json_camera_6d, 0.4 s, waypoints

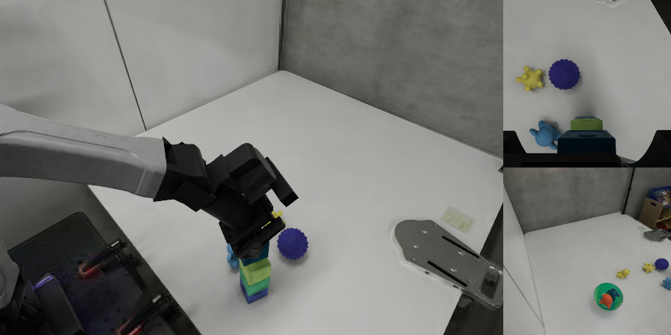R -6 154 556, 49 48 73, 40 62 -68, 45. Camera 721, 0 -73 -69
{"arm": {"position": [-0.006, 0.154, 0.556], "rotation": [0.779, -0.618, -0.110, 0.396, 0.620, -0.678], "gripper": 0.045}}

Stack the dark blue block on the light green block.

{"arm": {"position": [-0.005, 0.161, 0.559], "rotation": [0.774, -0.623, -0.110, 0.407, 0.624, -0.668], "gripper": 0.000}}
